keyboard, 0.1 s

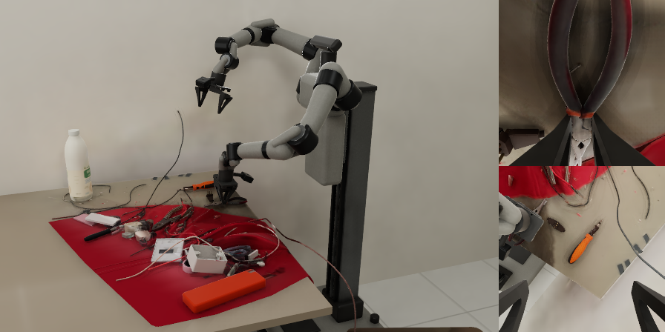R -150 460 1914, -28 95 -13, -83 -17 52, 89. L -99 802 1813, -10 99 5, 39 8 -92, 17. Camera 820, 0 34 94, 100 0 0

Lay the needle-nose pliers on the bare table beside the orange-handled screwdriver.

L> a1 r13 w3 x17
